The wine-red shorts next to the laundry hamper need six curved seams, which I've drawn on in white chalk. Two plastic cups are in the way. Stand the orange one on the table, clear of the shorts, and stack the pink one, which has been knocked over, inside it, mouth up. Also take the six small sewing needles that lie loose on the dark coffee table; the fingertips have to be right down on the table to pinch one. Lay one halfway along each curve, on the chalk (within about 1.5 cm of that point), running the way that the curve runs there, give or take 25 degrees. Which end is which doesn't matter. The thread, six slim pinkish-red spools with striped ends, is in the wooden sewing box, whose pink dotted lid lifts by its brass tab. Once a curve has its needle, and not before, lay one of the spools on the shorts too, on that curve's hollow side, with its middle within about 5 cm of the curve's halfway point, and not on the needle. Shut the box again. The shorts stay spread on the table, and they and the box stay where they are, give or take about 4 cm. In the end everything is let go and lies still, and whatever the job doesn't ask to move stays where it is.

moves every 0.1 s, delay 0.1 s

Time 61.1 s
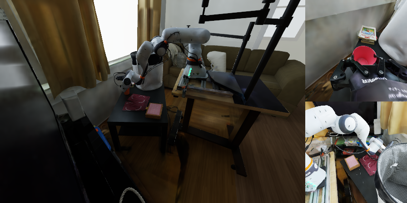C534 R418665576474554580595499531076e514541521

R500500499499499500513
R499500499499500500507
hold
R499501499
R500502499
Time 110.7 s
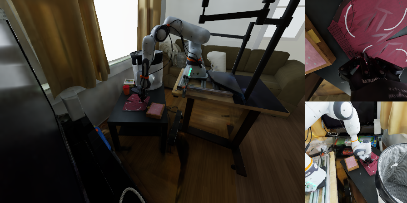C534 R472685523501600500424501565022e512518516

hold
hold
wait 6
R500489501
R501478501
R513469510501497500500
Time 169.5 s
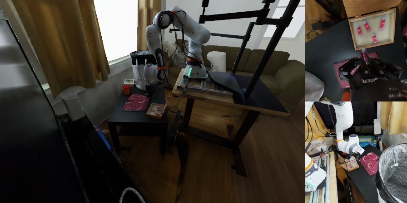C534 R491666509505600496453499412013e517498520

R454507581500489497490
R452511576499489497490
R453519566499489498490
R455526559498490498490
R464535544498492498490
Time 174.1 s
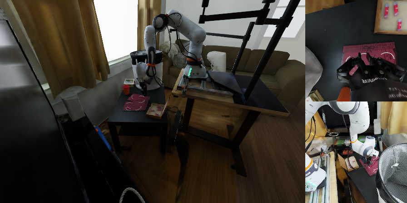C534 R485670525517599495475499403028e516502539

R569484435500499497500
R566484438500499497500
R559491444500500498500
R552498449500500498500
R536512463
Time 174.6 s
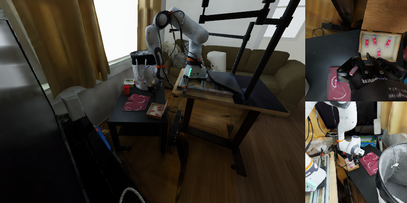C534 R507669502523597495480500402028e515499524

R523525475
R511531488499503502500
R503534497499503502500
R497530501500503502500
R494524501500503503500
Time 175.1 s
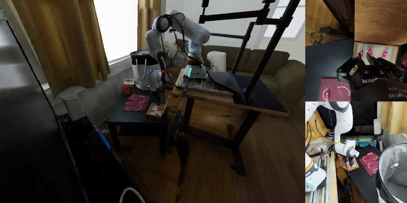C534 R516677494526596496481501402028e514506515

R493517499499502503500
R494513499499502503500
R495508499499502503500
R495505499500502503500
R496505499500502503500
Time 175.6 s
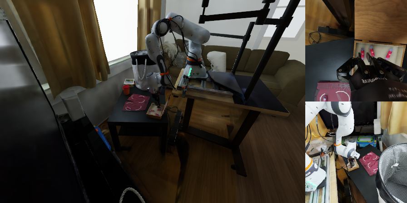C534 R516681494526596496480501402028e513511515

R496505499500502503500
R497506499500502503500
R497506500500502503500
R497507500500502503500
R496507500500502503500
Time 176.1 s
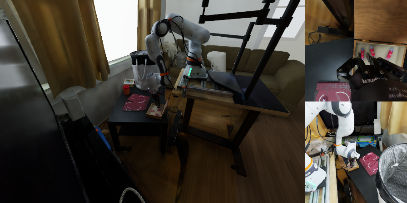C534 R516682494526596495480501402028e513512515

R496506499500502503500
R496504499500502503500
R496503499500502503500
R497502499500502503500
R497502499500502503500
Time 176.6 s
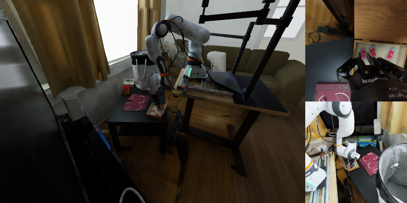C534 R515683494526597495480501402028e513513515

R498502499
hold
hold
hold
hold
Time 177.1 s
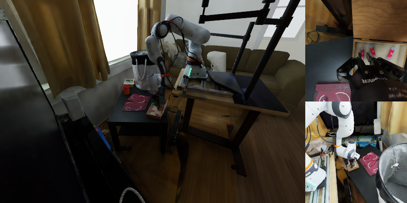C534 R515684493524597495478500402028e513514513

hold
hold
R500499501499499500472
R500499500499499500472
R500499500499499500475
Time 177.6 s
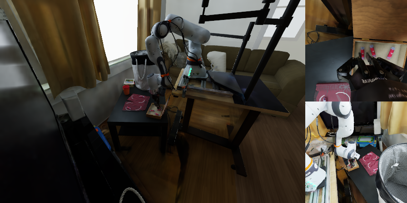C534 R514684494523597495478500403015e513514513

R501499500499499500485
R501499500499499500488
R501499501500499500488
R501499501500500500488
hold
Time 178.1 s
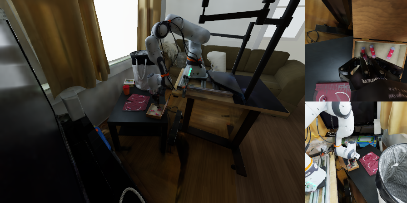C534 R515684494523597495478500402013e513512514

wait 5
R500489500
R500479500
R499462501
R498448501
R488444508500494500490
R480445515500488500490
R463458529501477499490
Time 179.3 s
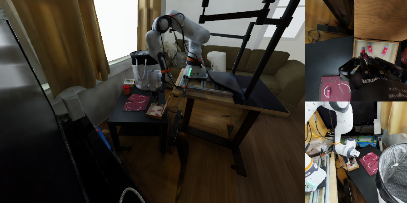C534 R511672495521598495482499402013e515503517

R449471539501469499490
R437486546501464499490
R429498549501461499490
R426508548501460498490
R425514545501460497490
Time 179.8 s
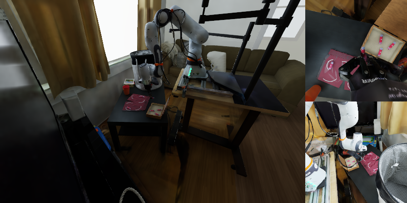C534 R490664513519598505525500403013e516497527

R431524537501464497490
R437531531501467496490
R451538521501474496490
R462542513501481497490
R475541504500488497490
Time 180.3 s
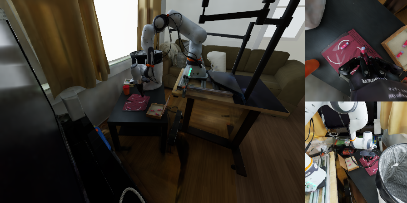C534 R470671527517597514559501419013e514506535

R484537499500493498490
R490530497500496498490
R492523497500497498490
R492516497
R492512497
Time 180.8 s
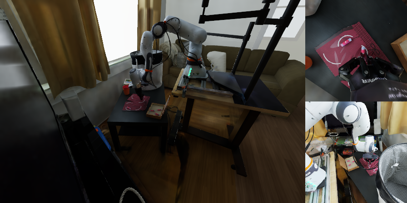C534 R468681528518597515563500422013e513516535

R493508497
R494506497
R495505497
R495506496
R496506496
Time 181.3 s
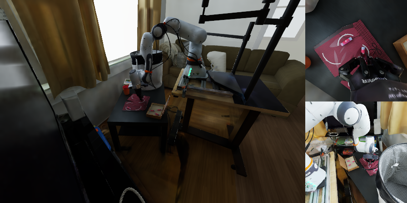C534 R467682528517597515563501423013e512518535

R496507496
R496507496
R496507496
R496506496
R496505496
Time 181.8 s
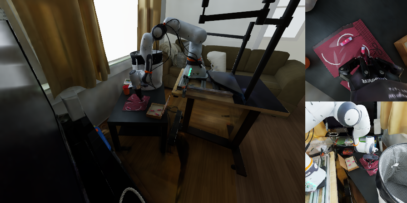C534 R467683528517597515563500422013e512520535

R496504496
R496504496
R496503497
R497503498
R499502499
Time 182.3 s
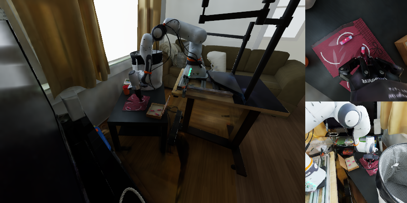C534 R466684527518597515564500423013e512521535

hold
hold
hold
hold
hold
R500498500500501500515
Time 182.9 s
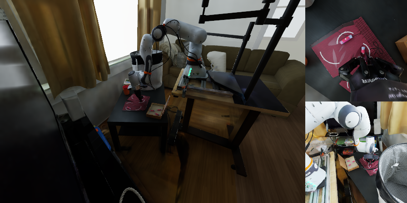C534 R466685527519597515564500424013e512522535

R500497500500501500515
R500487500500501500515
R500477500500501500507
R507461494500503500500
R516447489500505500500
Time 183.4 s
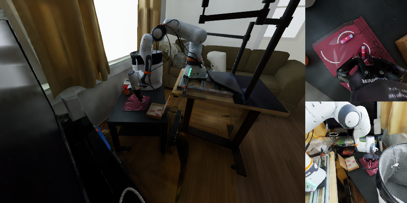C534 R465683527518597515565500424028e512518534

R538445475500512500500
R556447463500517500500
R572459452500522500500
R579470445500524500500
R582478443500526501500
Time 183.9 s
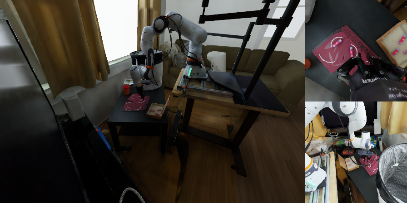C534 R479670513521597511551499414028e514506529

R580482445501527501500
R576484449501527502500
R572485452501526502500
R562494459502524502500
R553503466502521502500
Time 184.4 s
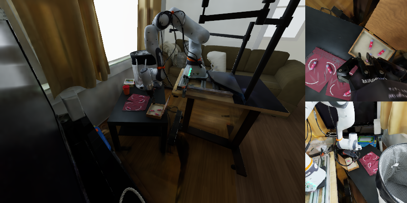C534 R507670489525597504523498403028e516501515

R535515479502516502500
R520526489501512502500
R508529498500508502500
R501530502499506502500
R496525503499505503500
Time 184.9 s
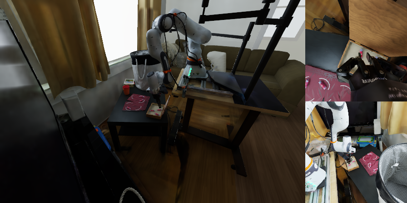C534 R518676483526596504513500401028e516505505

R495521501499504503500
R495515500500504503500
R495511499500503503500
R496507499500503503500
R496504499500503503500
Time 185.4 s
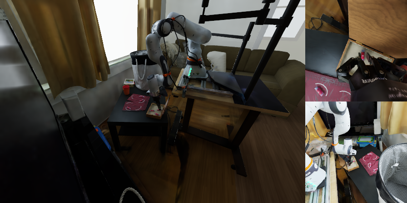C534 R517681484526597503512500401028e515511505

R497504499500503502500
R497504500500503502500
R497505500500503502500
R498506500500503502500
R498506501500503502500
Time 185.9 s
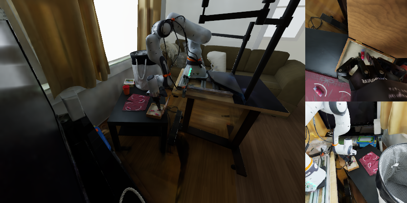C534 R517682484526597503512500401028e515512505

R498506501500503502500
R498505501500503502500
R498504501500503502500
R498503501500503502500
R497502501500503502500
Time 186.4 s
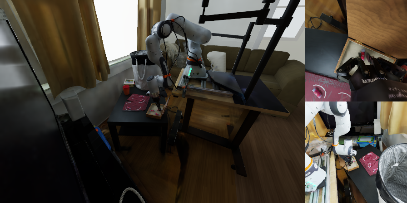C534 R517684484526597503512500401028e515513504

R498501500500503502500
hold
hold
hold
hold
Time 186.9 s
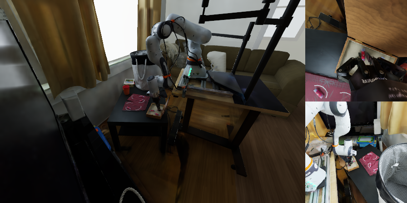C534 R516684484524597502509500400028e515513504

hold
hold
hold
R501499501500500500472
R501499501500500500472
R501499500500500500475
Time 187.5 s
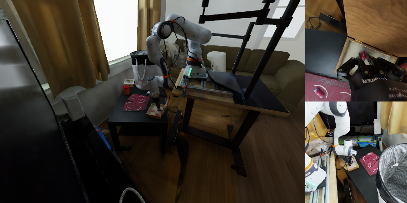C534 R516684484524597502509500400015e515513503

R501499500500500500485
R501499500500500500488
R501499500500500500488
R501499500500500500488
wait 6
R499489500
R499480500
R499463501
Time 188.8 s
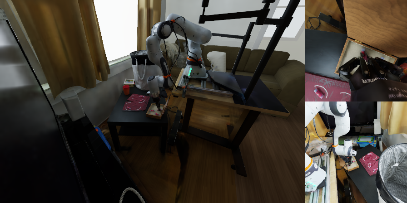C534 R516683484524597502509500400013e516511504

R499449501
R488445504500494500490
R477446507500488500490
R457459514500478499490
R440472520500469499490
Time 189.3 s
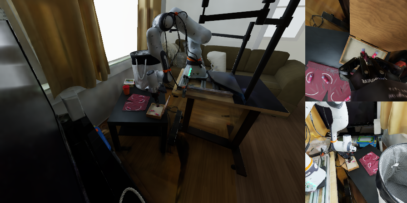C534 R510669484521598504517501401013e517500506

R425488524500464499490
R415500525500461499490
R412510523500460498490
R412518520501460497490
R419528517501464497490
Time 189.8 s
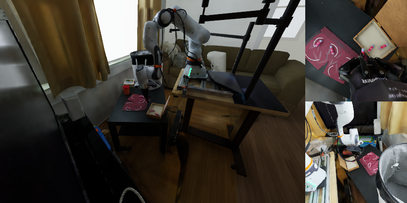C534 R482664493516598514558502419013e516499514

R426535515501467496490
R443541512501474496490
R456545510500481497490
R471543508500488498490
R481539507500493498490
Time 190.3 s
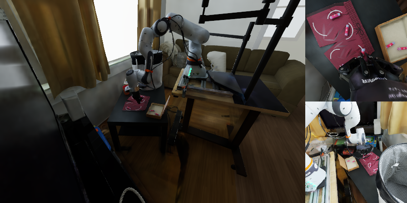C534 R463674496513597519580501440013e513513517

R487531506500495498490
R489524506501497498490
R490517506501497499490
R491513506
R492509506501497499490
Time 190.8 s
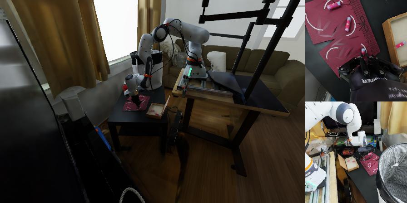C534 R462681496513597519581501441013e512521517

R493507506
R493507506
R494507506
R494508506
R495508506501498498490
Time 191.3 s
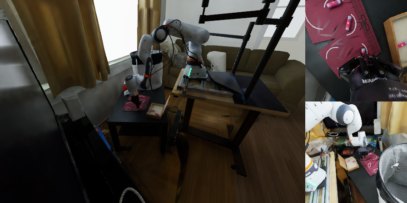C534 R461682496513597519581501441013e512523517

R494508506501498498490
R494508506501498498490
R494508506
R495507506
R495506506501498498490
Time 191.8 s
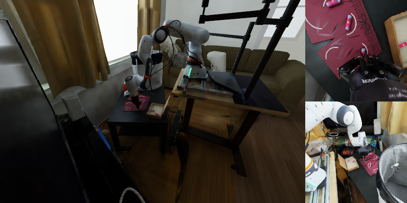C534 R461683496513597519581501441013e512524517

R496505506501497498490
R495505506501497498490
R495505506
R495504505
R497504504
